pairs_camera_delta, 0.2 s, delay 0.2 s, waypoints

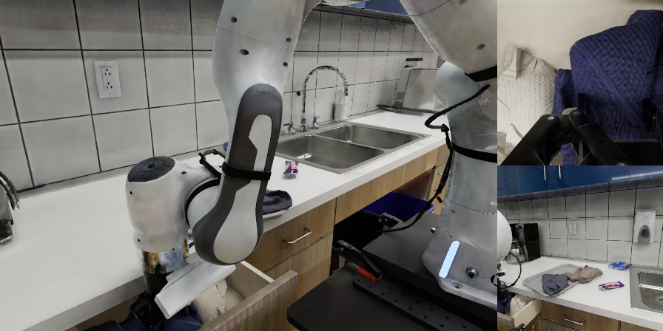R -151 304 649, -3 88 48, -68 34 -65, 53. Camera 397, 0 -95 -32

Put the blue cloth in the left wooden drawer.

position x=-1 y=+6 z=+2 rotation rx=+0.9 ry=+0.3 rz=+1.1 grip=-40
